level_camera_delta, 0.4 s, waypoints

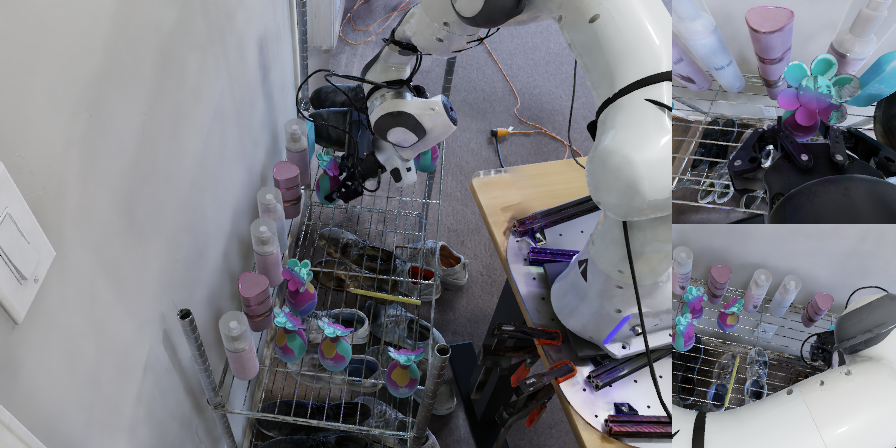R -19 1027 961, -70 71 4, 5 -2 100, 62. Camera 856, 0 77 64, 100 1 0

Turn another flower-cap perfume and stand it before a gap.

R495506497498498501460
